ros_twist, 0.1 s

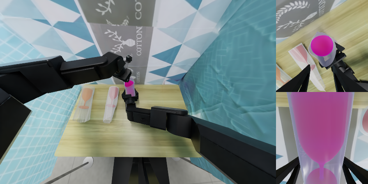R 551 91 119, 99 11 -12, -11 99 1, 80. L 540 109 277, 20 -12 -97, -51 -86 0, 45. Base. Camera 220 25 667, 50 0 -87, 0 -100 0

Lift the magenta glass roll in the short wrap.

right_twist: {linear: {x: -0.004, y: 0.012, z: 0.004}, angular: {x: 0.04, y: -0.02, z: 0.05}}
right_gripper: {position: 0.100}
left_twist: {linear: {x: 0.000, y: -0.014, z: 0.001}, angular: {x: -0.01, y: -0.01, z: -0.03}}
left_gripper: {position: 0.037}
cmd_vel: {linear: {x: 0.000, y: 0.000}, angular: {z: -0.01}}
